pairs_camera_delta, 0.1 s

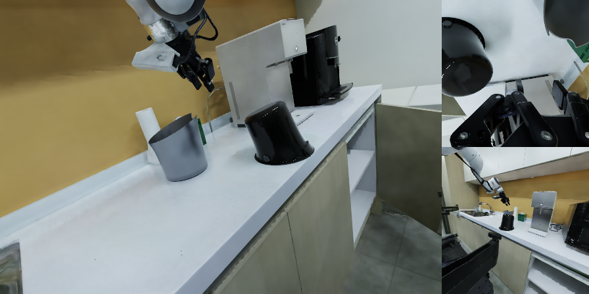R -46 -172 620, 40 49 77, -78 -26 57, 42. Camera 656, -25 -92 -31

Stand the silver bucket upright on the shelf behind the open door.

position x=-74 y=+28 z=-21 rotation rx=+0.5 ry=+0.3 rz=-4.3 grip=-1
